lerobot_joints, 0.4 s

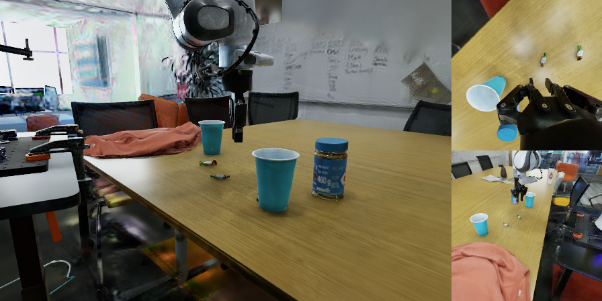R joints -14 35 0 -118 -2 154 13, 569 -133 126, 0 -1 -100, 43 90 -1, 37. Camera 158 -759 267, 50 83 -23, 86 -51 0
{"j1.pos": -13.7, "j2.pos": 34.9, "j3.pos": 0.4, "j4.pos": -118.0, "j5.pos": -2.2, "j6.pos": 154.4, "j7.pos": 13.2, "grip.pos": 42}

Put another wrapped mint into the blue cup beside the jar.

{"j1.pos": -11.2, "j2.pos": 33.7, "j3.pos": 0.5, "j4.pos": -120.5, "j5.pos": -1.1, "j6.pos": 155.2, "j7.pos": 18.1, "grip.pos": 41}
